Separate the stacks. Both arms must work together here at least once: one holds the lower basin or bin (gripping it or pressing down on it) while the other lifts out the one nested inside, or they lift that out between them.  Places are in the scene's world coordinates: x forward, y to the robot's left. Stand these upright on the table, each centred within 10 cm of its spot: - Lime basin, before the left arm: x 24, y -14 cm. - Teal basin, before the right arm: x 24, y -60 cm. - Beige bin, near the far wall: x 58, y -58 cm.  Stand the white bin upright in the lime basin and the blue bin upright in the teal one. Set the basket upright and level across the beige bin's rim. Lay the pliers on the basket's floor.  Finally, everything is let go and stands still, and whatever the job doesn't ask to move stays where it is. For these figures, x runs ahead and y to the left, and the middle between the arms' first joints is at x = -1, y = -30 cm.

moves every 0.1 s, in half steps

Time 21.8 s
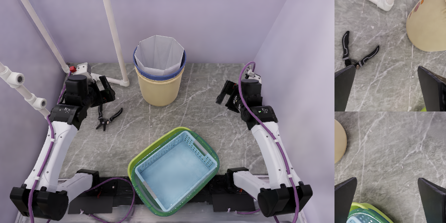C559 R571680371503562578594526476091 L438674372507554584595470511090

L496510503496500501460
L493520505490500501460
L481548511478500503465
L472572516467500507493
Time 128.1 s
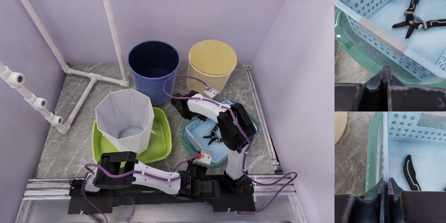C559 R561715377577545545558479421007 L540714321527527593596499473000

R506432499 L498504498
R508430499
R508434501
R510436500503498495494 L500504498
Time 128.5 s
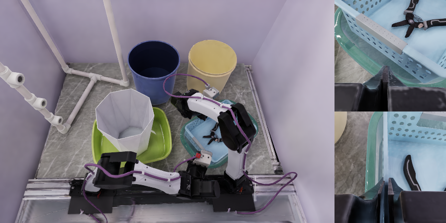C559 R561714377577546544558479421007 L540714321526527593596499473000

R510438500503498495494
R510438500505498495494
R510438500505498495494
R510438500503498493494
R512442500503498493494
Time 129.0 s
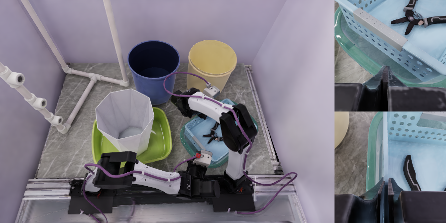C559 R560711377576547545558481421007 L540714321526526593596500473000

R512458498501498492494
R516480496499500490494
R516494496496500488494
R514500496496500488494
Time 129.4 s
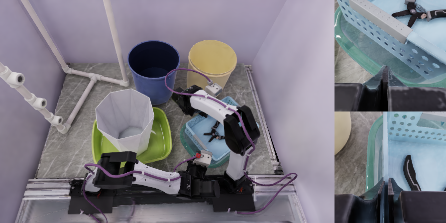C559 R561706376576547545559481421007 L540714321526527593596500473000

R508500501499498490494
R505502503499498492494
R505504503
R502506502
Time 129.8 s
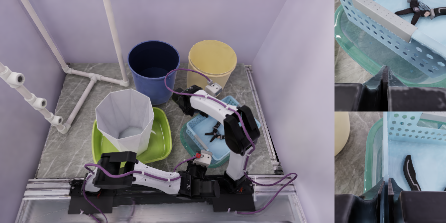C559 R562705377577544546558480421007 L540714321526527593596500473000

R500508500
R500508500
R500510500
R500508500
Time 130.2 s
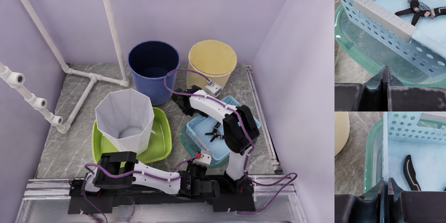C559 R562706377577544546558479421007 L540714321526527593596500473000

R500504500
hold
hold
hold
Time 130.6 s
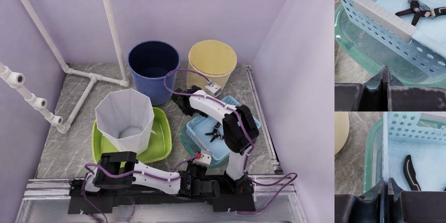C559 R562706377577544546558479422007 L540714321526527593596500473000

hold
hold
hold
R499488504502498502494 L497494490
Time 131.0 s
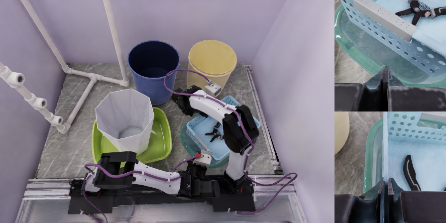C559 R562706377577544546559478422007 L540714321526527593596500473000

R500476510504494501494 L495484481
R503446518509486503494 L489470469
R508418523513480504494 L488454457
R512400525515478506494 L491444453
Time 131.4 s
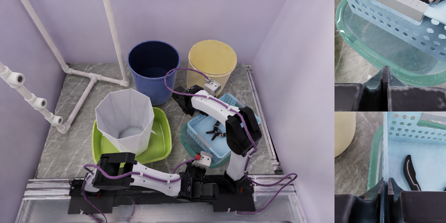C559 R561702378574545551564479426007 L537715317526532591595506471000

R524368511516472502494 L483404464503498491540
R530354500514466498494 L482352487507490479540
R524388496512474496494 L493352505510488472534
R518378487509470495494 L486324526511486466500
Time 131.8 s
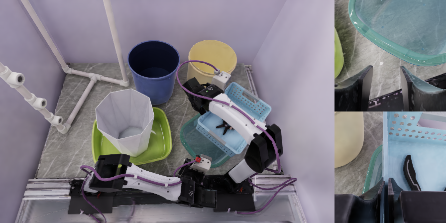C559 R565684377566542563574482435007 L532709313524537590595512470040

R508422497505480495494 L494354525513488466500
R502406490503474495494 L484340541513486468500
R495424495506480501494 L497362535513488468500
R489390492509470505494 L486342553513486466500
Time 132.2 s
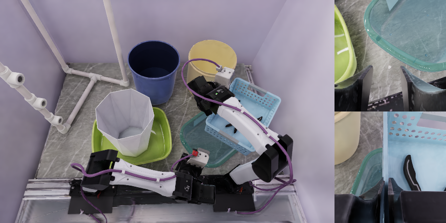C559 R568676374563540567578474443007 L528699315522537590595511472040

R484404498512476510494 L493362546513488466500
R477378493510466511494 L480342558515486465500
R475408498508472511494 L491360546515488467500
R464392499506460511494 L479346560515488467500
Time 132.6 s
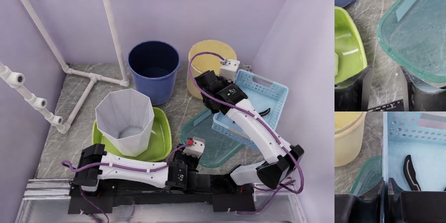C559 R568662373557538573582473450007 L524690320520538590596509475040

R466420503506466511494 L487366548516490469500
R458396504504456512494 L473350565516488469500
R462418506506464513494 L483368551516488469500
R450402520508454515494 L472356569516486469500
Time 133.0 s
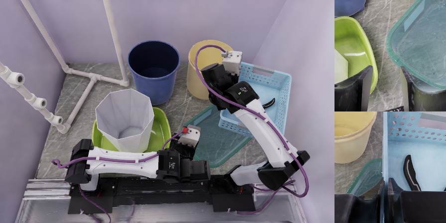C559 R567652372548539579588470462007 L520681327518538590597507477040

R443400535506446515494 L460344585516484469500
R446418532507452517494 L466358572516486471500
R442424547509454517494 L467356574517486467500
R444444557508456515494 L470364567517488467500
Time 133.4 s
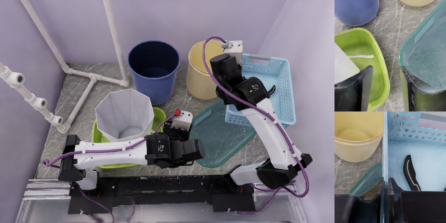C559 R563643374534542585593469478007 L513673336515540591598506481040

R436444572509452517494 L469368573516488469500
R439444564513458520494 L474376567518486469500
R436436570518456524494 L472372569519486467500
R432430575522452525494 L470372569519486467500
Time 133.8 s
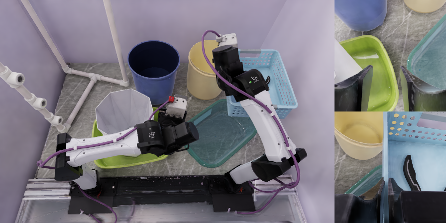C559 R560644381523548585594467493007 L508668344513542590598507483040

R428422590524450527494 L461370581519484465500
R433426577526458526494 L468374570521484465500
R436426560528464526494 L481384547523488464500
R433424565530462526494 L479388550523488466500
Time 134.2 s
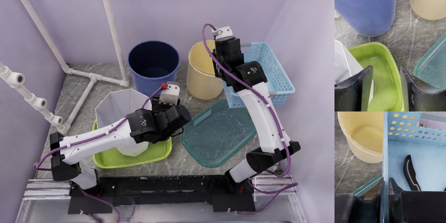C559 R557644388512552585595469506007 L503664352510543590599505486040

R433416581534458527494 L469386565523486466500
R428412602537452529494 L452382588523482466500
R434416587536458527494 L460380573525482466500
R435412566536464527494 L477382548527488466500
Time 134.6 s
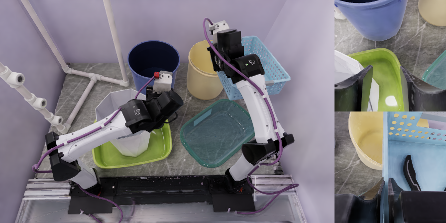C559 R554646396501554584594471517007 L497663360507546589599504491040

R431406567541460528494 L477384550527488466500
R430398583545456530494 L465388566527486466500
R427398604547452531494 L447386589527482466500
R431400593545458530494 L455386576529482467500
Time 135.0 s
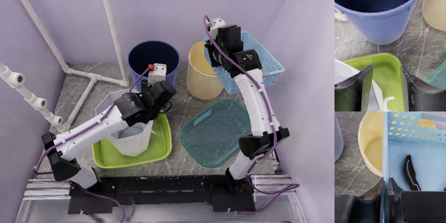C559 R551648404491555583593474527007 L492663368505548588600501493040

R436398570545464528494 L475386550530488469500
R433394563549462529494 L477386550532488471500
R432386571553460530494 L464386568532486469500
R440382570555464530494 L463388566532484471500
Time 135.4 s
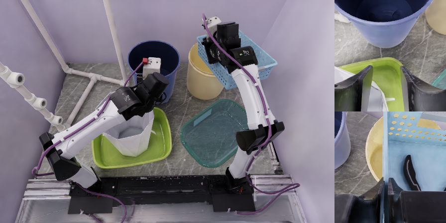C559 R547650410481554582590477536007 L488662373505549587600499495040

R436392584555462528494 L453388578532482471500
R441390567553466529494 L474390556534488473500
R442384561553468529494 L468392570535486475500
R445376555555470528494 L456398583533484475500
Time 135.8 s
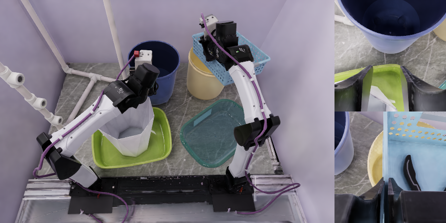C559 R544653416474553581588479542007 L482661379504550586600496498040

R447374552554470526494 L446400597533482477500
R451376548552472527494 L460402585533484479500
R456376541552476525494 L464406586534484481500
R459372534550478525494 L463408588534486481500
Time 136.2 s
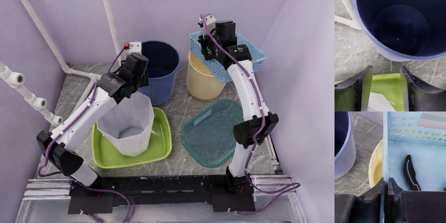C559 R543654419471551581587480545007 L475662388502552585600493502040

R460366530552480525494 L450406600534484481500
R462368528550480525494 L453404590536484483500
R464368528550480523494 L457404589536484484500
R463372526548482523494 L459404589536486486500
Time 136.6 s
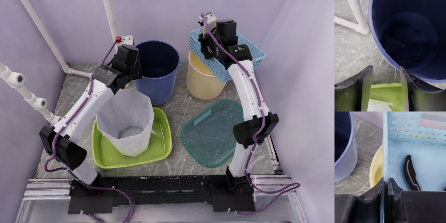C559 R542652420468548581587481546007 L468664397500555584599490506040

R467380523546484521494 L449402603536484486500
R471396523541486518494 L451404590537484488500
R476416518534490513494 L451410592537484488500
R484428515530494510494 L459414591537486490500
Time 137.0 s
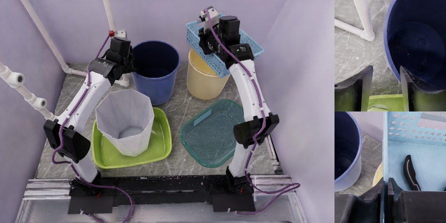C559 R538645421461539583585481549007 L461665406498556583599488510040

R492436511526498508494 L458412599539486490500
R495444509521500507494 L457412593539484492500
R499452506519500505494 L470416583540486494500
R499462504515500504494 L487414573542488496500
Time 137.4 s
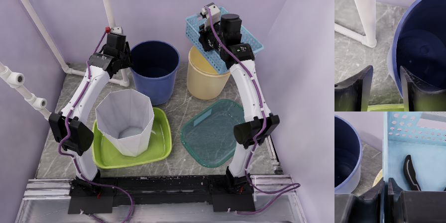C559 R538640423459532585585480548007 L457668414498558582598486513040

R500474502510500502494 L492414568542488496500
R500490502 L492418566540488498500
R500506502 L491412564542488498500
R501516504 L491406560542488498500
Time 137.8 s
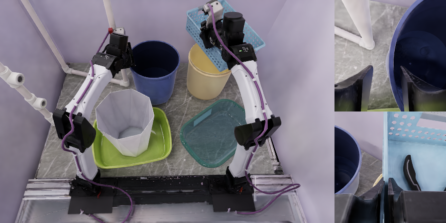C559 R538635422459526587585478547007 L458672417498559581598486512040

R501520504494502499494 L491400560544488495500
R500520502494500499494 L490400558544488495500
R500520502494500499494 L489402560544488495500
R498520502494500499494 L486402557544486497500
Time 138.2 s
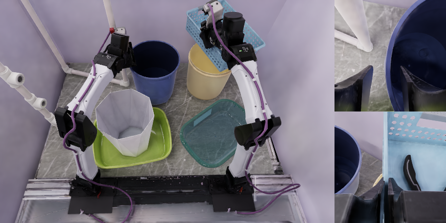C559 R538635422459526587586478547007 L459673419499558581598485512040

R500518502494500499494 L486400553542486498500
R500518502494500499494 L483398549542486498500
R500518502494500499494 L483396547542486498500
R500518502 L482394545542486498500
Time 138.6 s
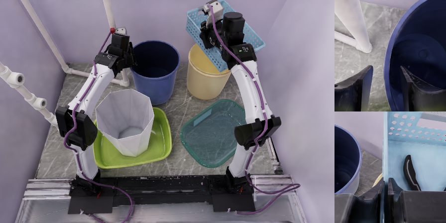C559 R538636422459527587585478547007 L459674420499558582598485512040

R499516504 L482394545542486498500
R499514504 L482400543540486498500
R499512504 L483420535534488499500
R499510506 L484446527524490498500
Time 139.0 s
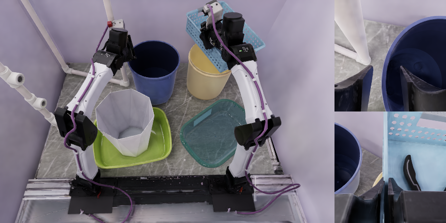C559 R538636422459528587585479547007 L459665424497548588598483512040

R499508506 L489466518516492500500
R499508506 L494474511512496498500
R499508504 L499482506508498499500
R499504504 L502488502
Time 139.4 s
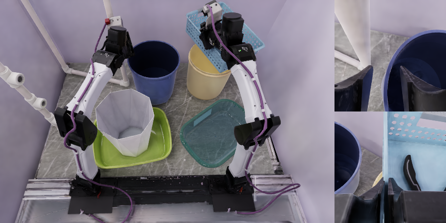C559 R538638423459529586585479548007 L457662426494542590597482515040

L504494497
L503498495
R500496498 L503500495
R500494498 L503498495
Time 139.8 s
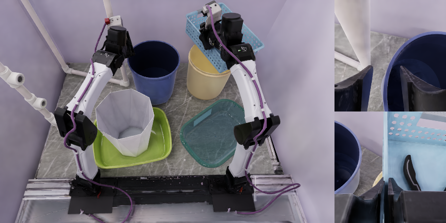C559 R538638423459530586585479548007 L457661426494542591597482515040

R500492498 L503500495
R500494498 L503500495
R500494498 L501500496
R500494498 L501500496
R500494498 L501500496
R500494498 L501500496
R500494498 L501500496
R498504502500500498494 L503508493
R497512507498500498494 L505518491
R492536515491502495494 L507530491
R488558526487502492494 L507542495498500498500
R486574530484500490494 L512546502
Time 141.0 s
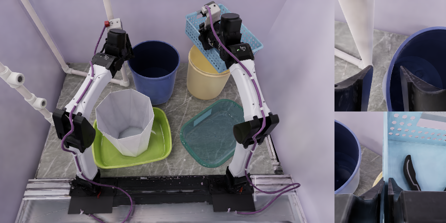C559 R537641425459532586585480548007 L456664425494543590597483515040

R488582530482502489494 L515546504
R495574519486502490494 L517544504
R497562509493502491494 L519542503
R498552502497502492494 L517534504
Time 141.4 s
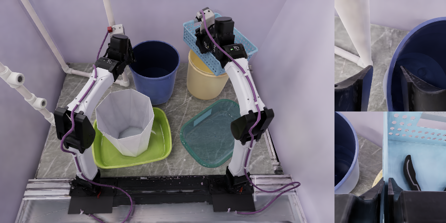C559 R536653428460540583585482550007 L458671425494544590598484514040

R500542500499502494494 L515528504
R501512496505502495494 L512518502
R502498490506502497494 L510510500
R502496486 L508506501
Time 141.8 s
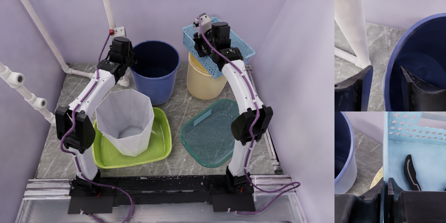C559 R536658430461540583585480550007 L458673425495543590598483514040

R502496484 L506506499
R502494486 L506508499
R502496486 L506512499
R502496484 L504512499500498498460
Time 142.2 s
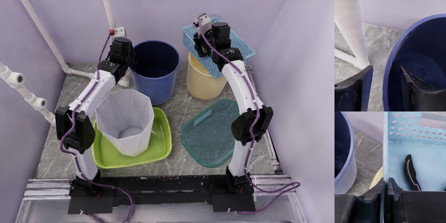C559 R536658430461540583585480550007 L459673425495543590597482514034

R502496484 L502508500500498498460
R500494486 L500504500500498498473
R499494490 L498502500500498498489
R497494492 L500492500500500498489
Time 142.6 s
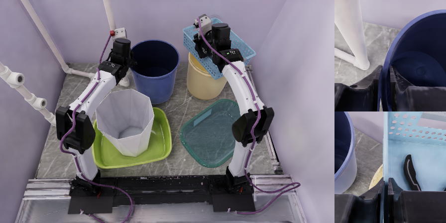C559 R537658429462541583585479549007 L459674425495543590597482514012

R497494492 L498484500500500498489
R499494494 L500474500
R502494498 L500464500
L500458502
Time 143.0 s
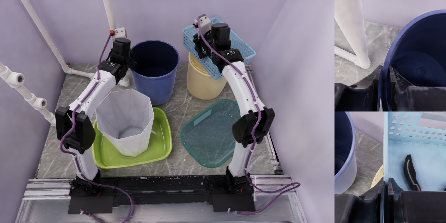C559 R536657428462540583585479549007 L459673424494544590598483515012

L501454504
L503456510506500497490
L504456514508500497490
L504456516508500497490
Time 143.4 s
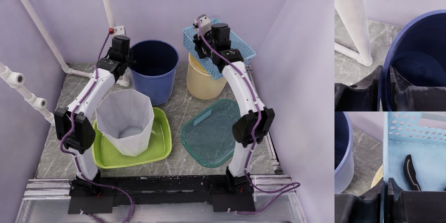C559 R536658428462541583585479549007 L458671423493546589598484515012

L507454517507500495490
R500498502 L507458519507500495490
L509468519507502495490
L509478517505502495490
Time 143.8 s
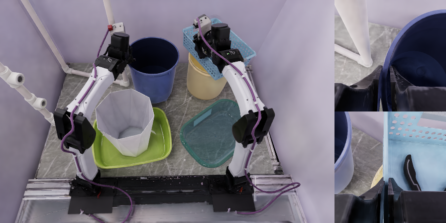C559 R536658428462541583585479549007 L458667423493545589598484515012

L507482517505502495490
L509480517507502495490
L509478519507502495490
L509478517507502495490
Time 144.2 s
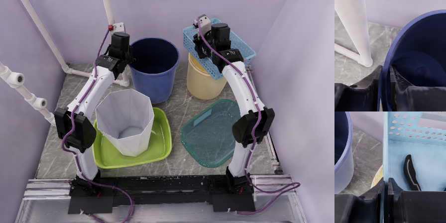C559 R536658428462541583585479549007 L458667424493545589598484515012

L506480515507502495490
L503484508506500497490
L501490504
L503492504
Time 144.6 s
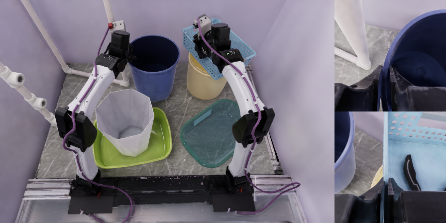C559 R536658428462541583585479549007 L459666425494544590597483515012

L503494504
L501494504
L501496504
hold
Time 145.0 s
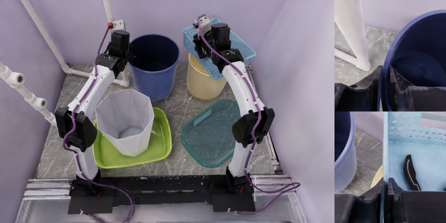C559 R536658428462541583585479549007 L459665425494543590597483515012

hold
hold
hold
hold
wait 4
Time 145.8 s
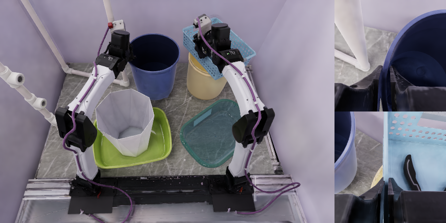C559 R536657428462540583585479549007 L459665425494543590597482515012

R500500500500500500522
R500500500500500500522
R500502500500500500519
R501522492492500499500
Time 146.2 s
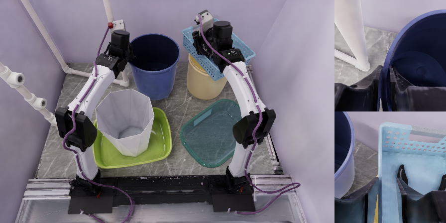C559 R536651429461532586585476547028 L459665425494543590597482515012

R503546491483500496500
R501558494479500497500
R501560494479500497500
R499546490479500497500
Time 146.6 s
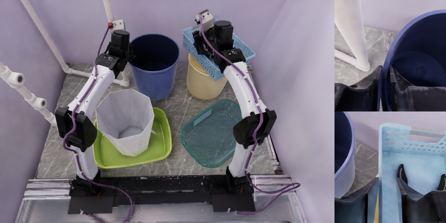C559 R536651428461533586585477547028 L459665425494543590597482515012

R496528486483500496500
R495492481488500498500
R494454477492500499500
R509440466496506503500
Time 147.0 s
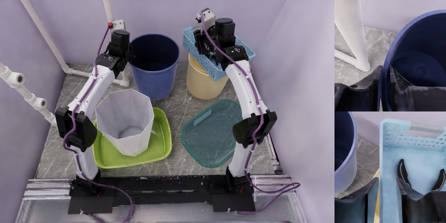C559 R537646425462536585585477547028 L459665425494543590597482515012

R523450454494512503500
R531482453490514503500
R551490448491520505500 L501492496500502500490
R568482443499526508500 L501484494502502498490
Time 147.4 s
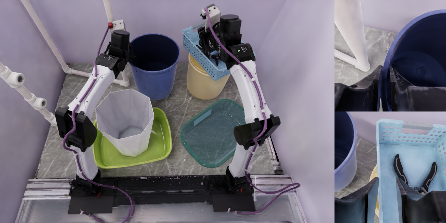C559 R541642419466537586587478544028 L459665425494542590597482515012

R582484439501530510500 L501476492
R569482461503526510500 L500482490
R571478473508526511500 L505464481504504497490
R571484477508526511500 L506450473505506495490
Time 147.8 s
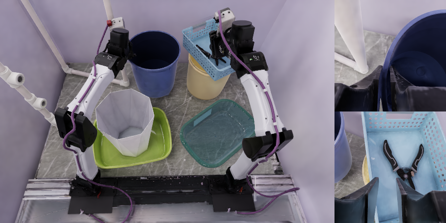C559 R551639411475536590592480533028 L459662426495540591597481514012

R580498468504530512500 L509432464507508495490
R565492476504524512500 L507434465507508495490
R567480474508524511500 L513416454509510493490
R569482472508524511500 L518404445511512490490
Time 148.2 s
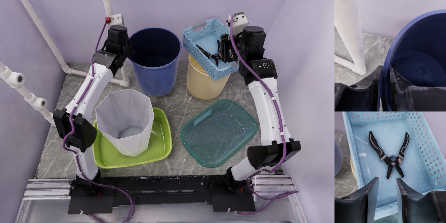C559 R562638406484534593596483522028 L460656425497538592597479512012

R582494466506528511500 L525390436511512490490
R565496474503524510500 L523404440511512490490
R565490472506524511500 L526408433511512490490
R567490472504524512500 L530418427507514493490
